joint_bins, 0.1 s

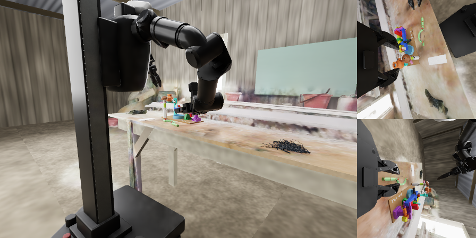R joints 21 -66 27 -107 -34 -26 30, 289 -136 101, 36 90 -26, 93 -37 0, 32. L joints -95 65 -87 -123 -34 -49 -65, 414 165 253, 39 -15 -91, 40 92 2, 69. Camera -577 -840 258, 76 62 -18, 63 -77 0

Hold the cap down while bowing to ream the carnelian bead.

130 124 127 126 126 127 126 88 128 128 128 128 128 128 128 191
